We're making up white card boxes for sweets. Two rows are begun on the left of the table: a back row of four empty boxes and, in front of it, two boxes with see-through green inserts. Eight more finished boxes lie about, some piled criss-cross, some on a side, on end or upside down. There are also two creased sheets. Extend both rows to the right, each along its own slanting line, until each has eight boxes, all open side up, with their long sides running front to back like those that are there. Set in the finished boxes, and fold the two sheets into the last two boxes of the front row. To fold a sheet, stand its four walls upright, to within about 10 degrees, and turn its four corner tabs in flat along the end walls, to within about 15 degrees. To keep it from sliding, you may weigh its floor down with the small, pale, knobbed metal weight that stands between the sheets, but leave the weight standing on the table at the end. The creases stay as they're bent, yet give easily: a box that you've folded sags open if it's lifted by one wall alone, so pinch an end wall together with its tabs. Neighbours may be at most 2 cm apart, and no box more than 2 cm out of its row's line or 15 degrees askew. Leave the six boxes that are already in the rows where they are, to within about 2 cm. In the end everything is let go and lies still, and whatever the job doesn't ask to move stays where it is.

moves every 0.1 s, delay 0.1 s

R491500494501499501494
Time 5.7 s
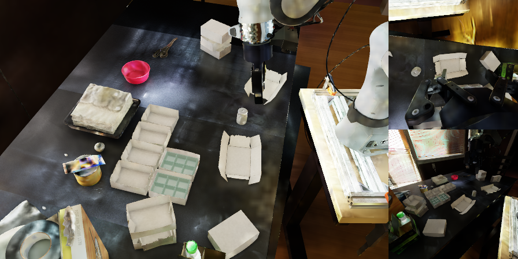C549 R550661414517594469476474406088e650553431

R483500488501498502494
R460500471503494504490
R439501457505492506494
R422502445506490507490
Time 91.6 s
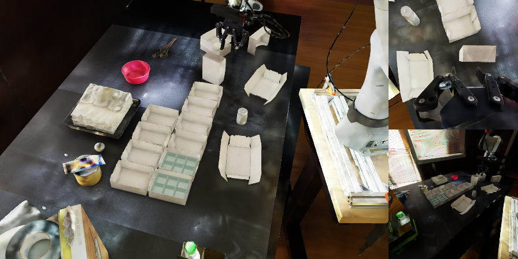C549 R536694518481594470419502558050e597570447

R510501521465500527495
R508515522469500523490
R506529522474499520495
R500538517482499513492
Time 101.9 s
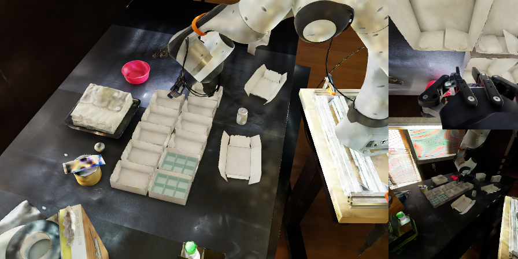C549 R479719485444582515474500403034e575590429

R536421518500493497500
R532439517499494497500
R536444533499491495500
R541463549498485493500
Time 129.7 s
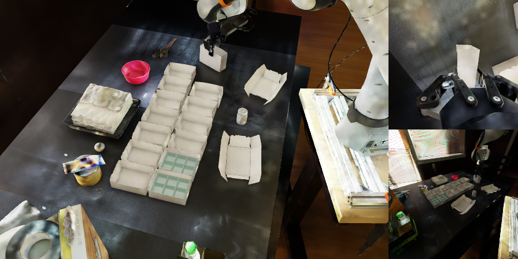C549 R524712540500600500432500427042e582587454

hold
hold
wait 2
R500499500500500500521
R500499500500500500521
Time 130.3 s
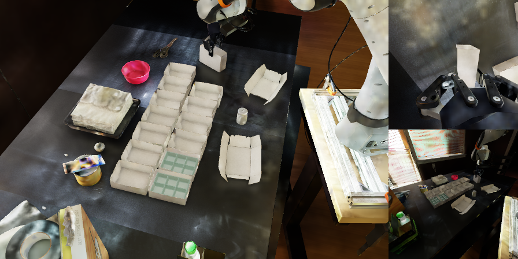C549 R524712540500600500432500427042e582587455

R500499500500500500521
R501499499500500500513
R501489499
R501480499
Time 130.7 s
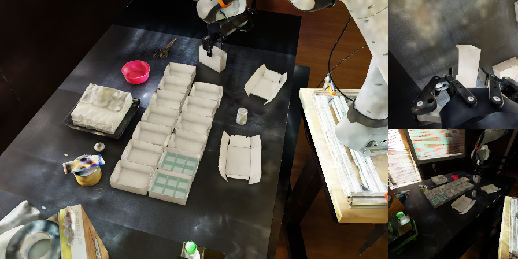C549 R524712540500600500432500427063e582587455

R503472499499503501500
R506467498497506501500
R514473496491519504494
R519480494485530506494
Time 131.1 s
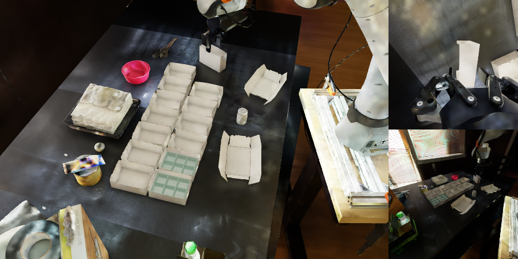C549 R523707542497600500430498429062e584586455

R526488494479541508493
R531493494475547508500
R532494493471550507495
R530493491468551506500
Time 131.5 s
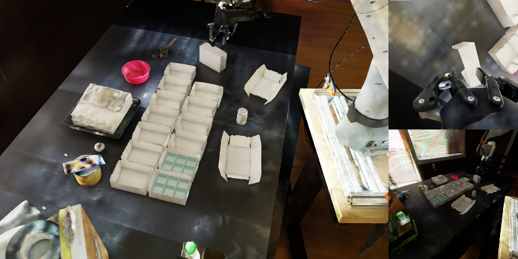C549 R529705544485598486409481463053e588584460

R528492490465550503495
R525491489463549501500
R523492490461547498495
R521493493459545496500
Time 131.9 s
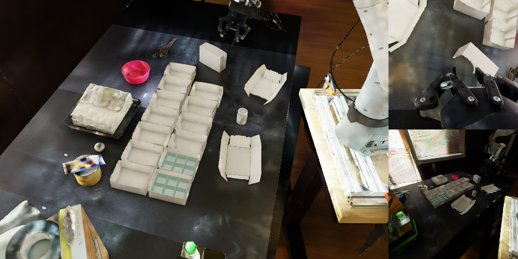C549 R538704544468589467406473519047e593584468

R518499495462539494495
R515506497465532493500
R508510496474521494500
R501512495482513495500
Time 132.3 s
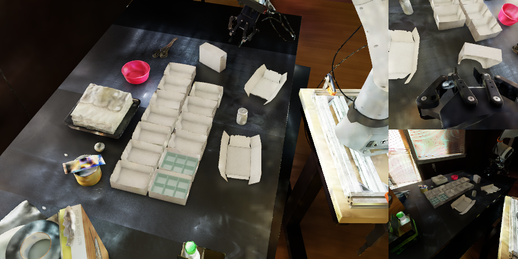C549 R545704544453575453421489561042e597587477

R497508494489506496500
R495502493493503496500
R495498493494502497500
R497495493495501498500
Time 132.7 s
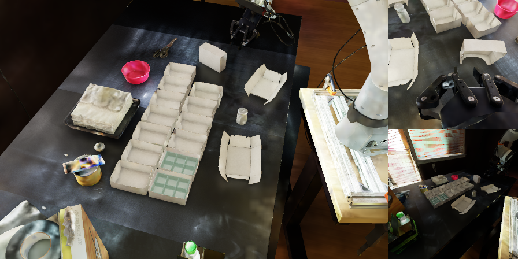C549 R545707544451572450426496567042e597591480

R499495493495501498500
R499496493495501498500
R500497495496501498500
R501499497
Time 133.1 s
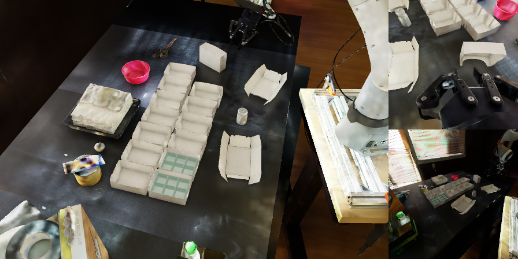C549 R544706543451571449426498568042e597591480

R502500499
R503501500
R503501500
R503501500
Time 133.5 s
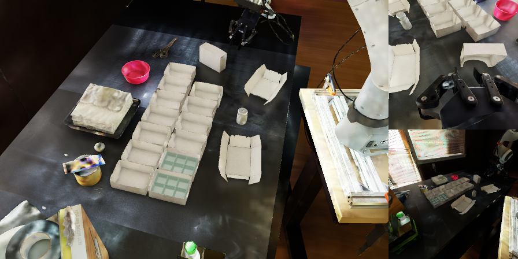C549 R544706543451570448427500568042e597592480

R502500500
hold
hold
hold
hold
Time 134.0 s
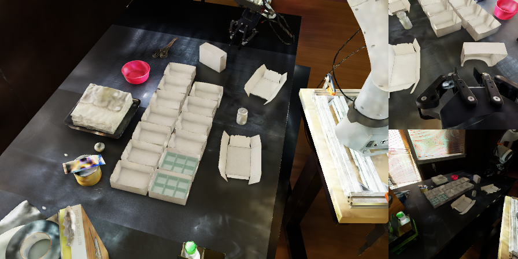C549 R544706543452570448427500568042e597592480

R498501498
R496501498
R488511490
R480521482
R473534474
R467544470
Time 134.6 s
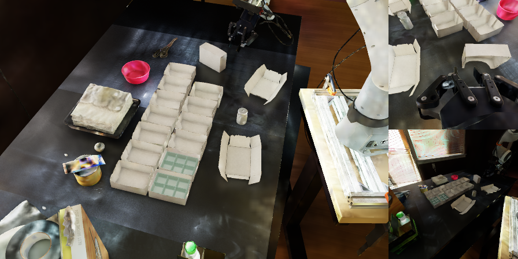C549 R542708540453570446425501566042e596593480

R470544473502503500500
R475539476503503501500
R484525486503503501500
R492513494503503502500
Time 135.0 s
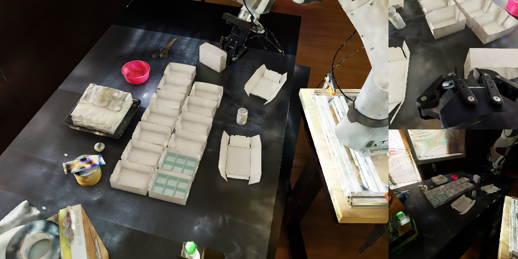C549 R534720531455570445425503566042e591597478

R496505500503503502460
R498501502503504503460
R498501502503503503462
R498501502503503503472
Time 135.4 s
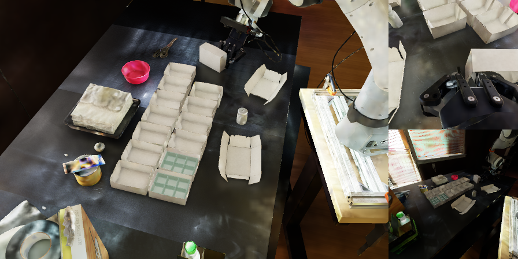C549 R533722530455571445425503566024e589598478

R499501502503503503481
R499500500502503502491
R499492498
R500485498
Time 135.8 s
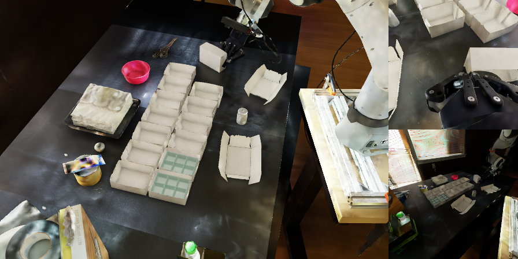C549 R532722531453571447426501568003e590598477

R499465498
R499448498501500500498
R497448499507499498498
R496454499512498495498
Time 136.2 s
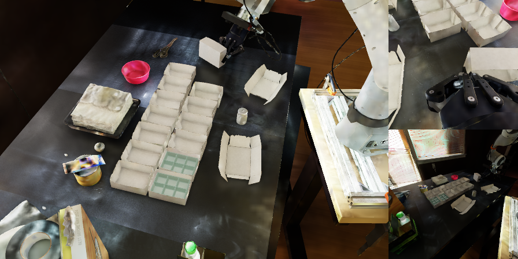C549 R531715532451571450427498568003e591593475

R491471500522497491498
R487485501530496488498
R483495502536495484498
R481498503540493482498
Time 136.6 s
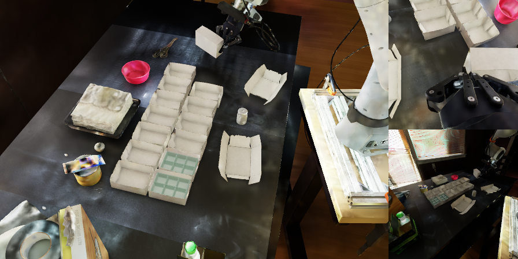C549 R527706535456584467425486565003e592583465

R481497506541492480498
R481496509542492479498
R480496513541492477498
R480497518541492475498
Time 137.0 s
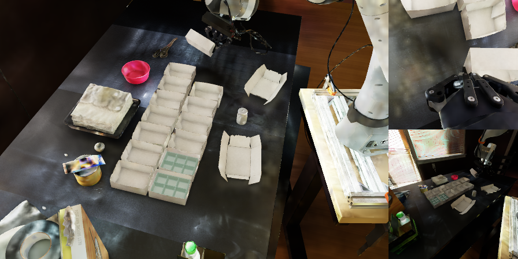C549 R520706536475597504416477550003e585581447

R478499522541492473498e454554434
R475500526542492471498e451573431
R473499527540493471498
R469496529539494472498
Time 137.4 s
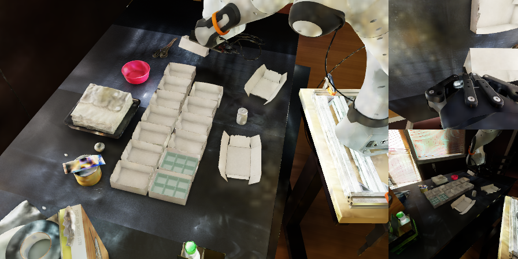C549 R517707538498593537408484535003e575591429

R470495527533495476498
R473495523527496479498
R479504518518498485498
R484512514512499490498
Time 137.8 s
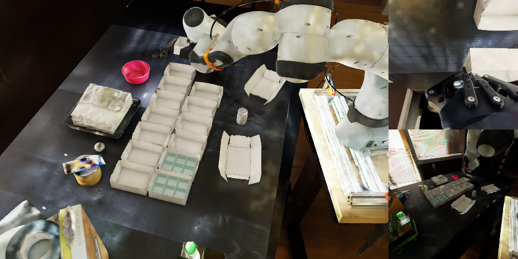C549 R512708542514577562404495527003e567611416

R487524509507500494498
R489533505505500495498
R488532496503500497498
R487529487
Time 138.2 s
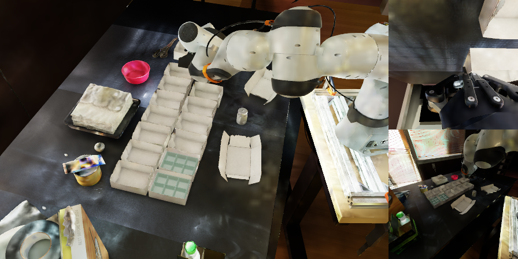C549 R512715544518572567404499526003e565621414

R486520484
R485512483
R486505487
R487501491
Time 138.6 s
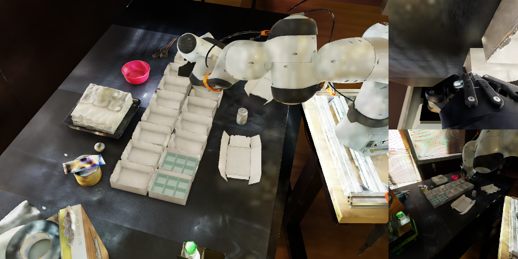C549 R511722541519571568404500527003e564626413

R489500495
R490499497
R491499497
R491499497
R491499497
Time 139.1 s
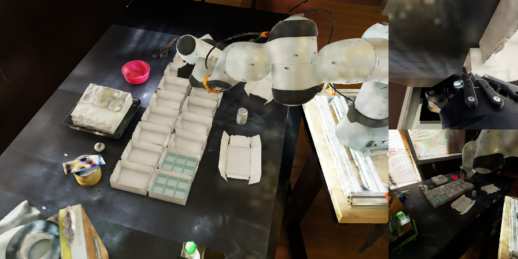C549 R510722540518571568403500526003e564626412

R493500498
R497500500
hold
R501498502
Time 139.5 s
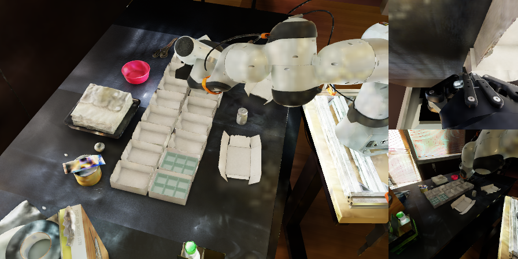C549 R508723539518571568403499526003e564627412

R501498502
R501498501
hold
hold
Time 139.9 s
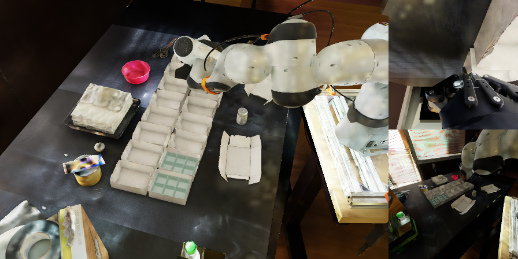C549 R508722539518571568403500526003e564628412

hold
hold
R500500499500500500532
R500500499500500500532
R500499498500500500528
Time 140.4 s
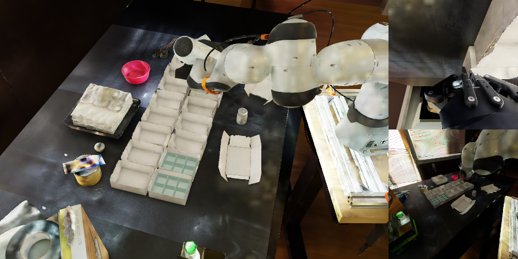C549 R508722539518570569403500526011e564628412

R500498497500500500519
R498488488500500500510
R496477479
R501462472497498498500
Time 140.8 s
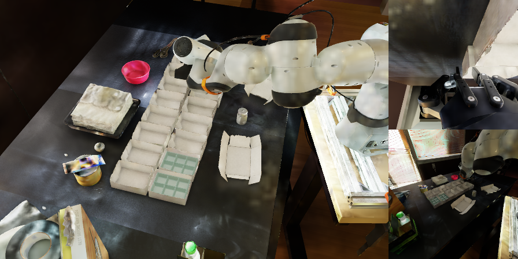C549 R507721538518570569403500526034e565627411

R509452467494496497500
R537460470484488492507
R561472475475480487507
R585487479467471484508
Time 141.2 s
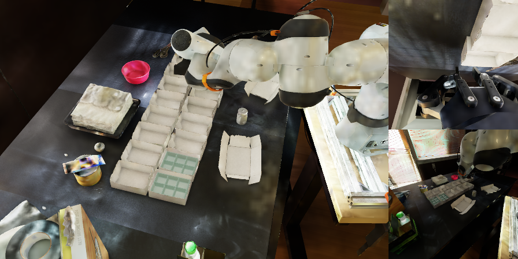C549 R509709532519571568402506520039e568617406

R594497479462465485500
R596503473459460488506
R592502468458456493500
R584497464458454499507
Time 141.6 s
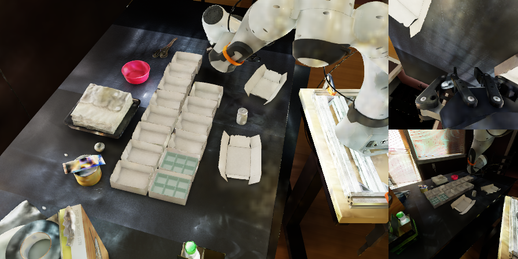C549 R540708532522584549406532487047e577592415

R577490463458453504500
R567483464461453510505
R561478468464454515500
R546478473473463515500
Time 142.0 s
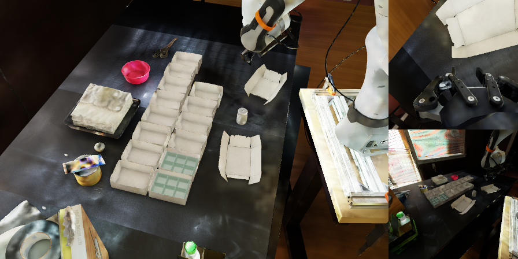C549 R569712526516597519425524438053e596569438

R536482478481471513500
R516488482489482510500
R503494484495489507500
R496498488498495505500
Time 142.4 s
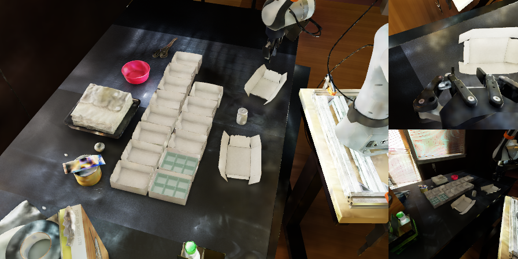C549 R582707522503600501443503418054e617559448

R495500491499497503500
R497500494499499503500
R498499497500499503500
R499499498
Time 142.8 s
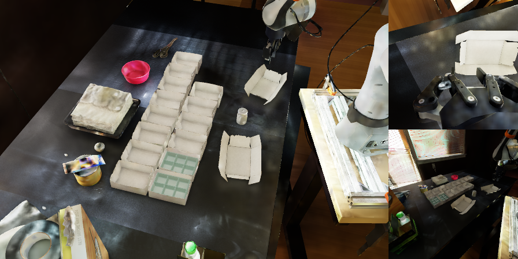C549 R581707520502600500446501416054e619559448

hold
hold
R499499502
hold
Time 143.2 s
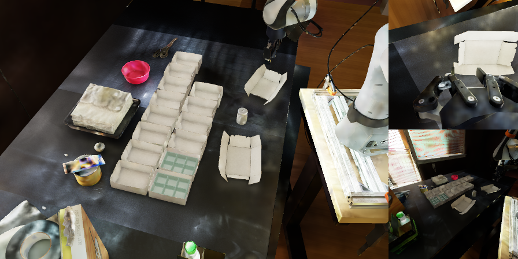C549 R581707519500600499446500416054e619559448

hold
hold
hold
hold
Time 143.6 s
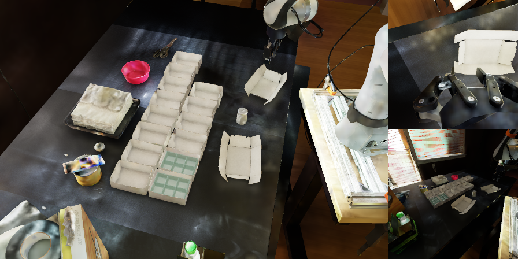C549 R581706520500600500446500416054e620558448

hold
R507509497
R513517494
R518526491
R521532491
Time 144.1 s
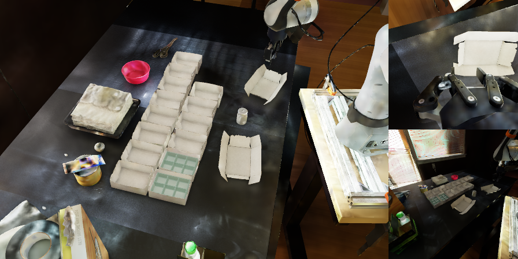C549 R582708518498600500446499416054e619559448

R516544495
R510553499
R506549503500499497500
R503542505500498496500
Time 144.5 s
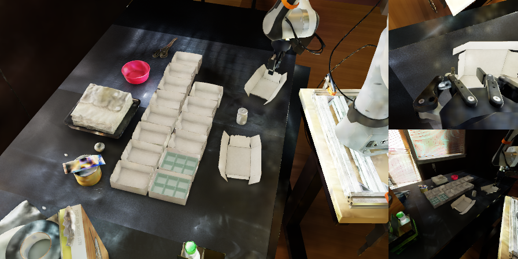C549 R586719515497600500445498416054e613562451

R500527508500499497493
R496515508500499498493
R496506508500499499477
R495501506500499500481
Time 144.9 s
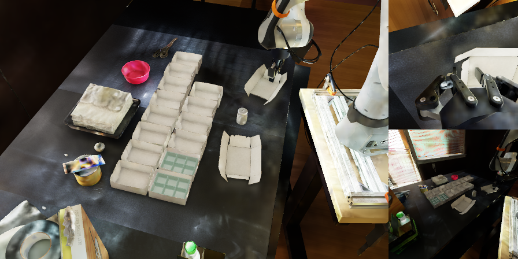C549 R588726515500600500446500416045e606567456

R494499502500499500469
R493497499500499500479
R492495496500500500476
R492494493500500499485
